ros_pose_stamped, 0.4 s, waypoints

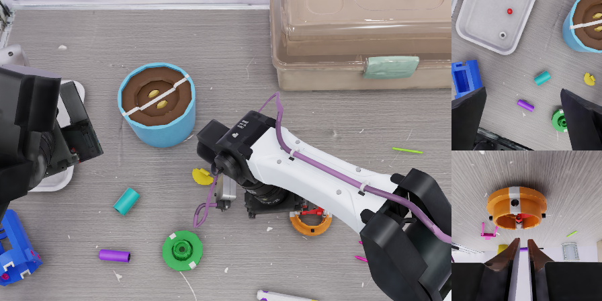R 272 -98 68, 5 -35 -93, 100 -1 5, 11. L 281 284 257, 63 28 -73, 40 -92 -1, 90. Camera 0 8 856, 42 4 -90, 2 -100 -4
right_pose: {position: {x: 0.2719, y: -0.0978, z: 0.0675}, orientation: {x: 0.702, y: 0.689, z: -0.109, w: 0.145}}
right_gripper: {position: 0.0111}
left_pose: {position: {x: 0.2808, y: 0.2843, z: 0.2572}, orientation: {x: -0.911, y: -0.187, z: -0.360, w: 0.079}}
left_gripper: {position: 0.0902}

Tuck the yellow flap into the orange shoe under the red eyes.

right_pose: {position: {x: 0.3112, y: 0.0122, z: 0.0787}, orientation: {x: 0.802, y: 0.584, z: 0.116, w: 0.044}}
right_gripper: {position: 0.0234}
left_pose: {position: {x: 0.2810, y: 0.2843, z: 0.2575}, orientation: {x: -0.910, y: -0.187, z: -0.360, w: 0.079}}
